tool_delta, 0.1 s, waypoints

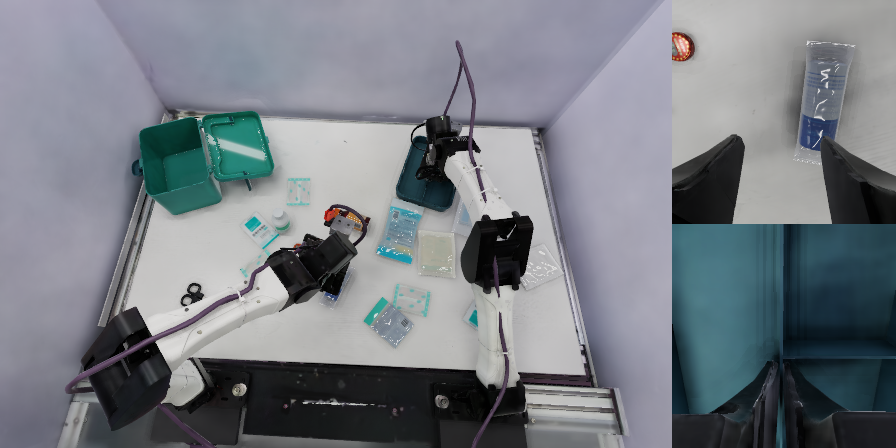R 264 843 507, 18 88 44, 93 -1 -36, 2. L -32 774 210, 16 87 47, 93 3 -37, 56. Camera 866, 0 92 39, 100 0 0

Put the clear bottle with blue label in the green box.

R501500500500500500498 L500533512492502509501
